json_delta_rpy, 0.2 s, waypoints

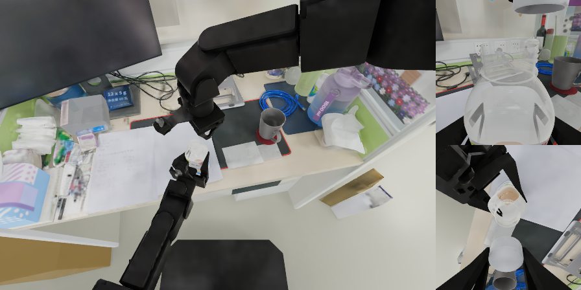R 502 62 219, 0 -1 -100, 84 55 -1, 38. L 496 85 107, 95 -31 1, -31 -95 0, 55. Base. Camera 220 24 629, 50 0 -86, 0 -100 0

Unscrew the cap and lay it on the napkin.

{"right": {"position": {"x": 20.0, "y": -30.0, "z": 0.0}, "rotation": {"roll": 0.6, "pitch": -0.9, "yaw": -9.9}, "grip": 0.00}, "left": {"position": {"x": 0.0, "y": 0.3, "z": 0.1}, "rotation": {"roll": -0.2, "pitch": 0.5, "yaw": 0.4}, "grip": 0.15}}
